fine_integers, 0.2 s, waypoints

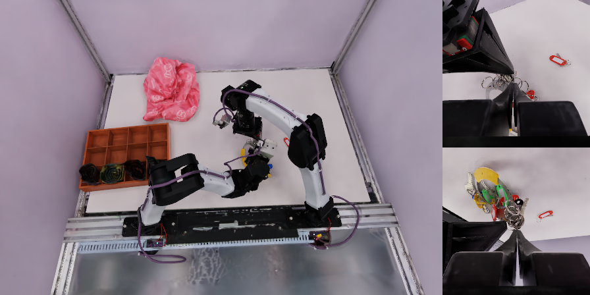R 289 -114 120, -7 -16 -98, 94 -34 -1, 3. L 258 -117 107, 93 -35 -14, -37 -92 -15, 2. Camera -177 47 947, 47 -2 -89, -5 -100 0
28859,-11381,12036,24845,17492,-2326,285,25794,-11661,10740,22007,-5767,19609,175

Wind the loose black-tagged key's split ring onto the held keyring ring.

28923,-11327,11852,24956,17567,-2099,0,26184,-11124,10430,22644,-7418,20827,0
